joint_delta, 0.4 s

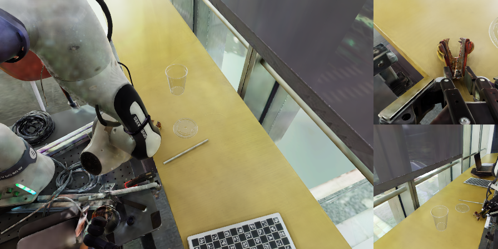R joints -26 31 15 -150 125 136 -8, 403 69 17, 52 58 -62, 74 -67 0, 24. Camera 356 -457 756, 21 56 -80, 94 -35 0

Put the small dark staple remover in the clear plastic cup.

R526397518479405554513476
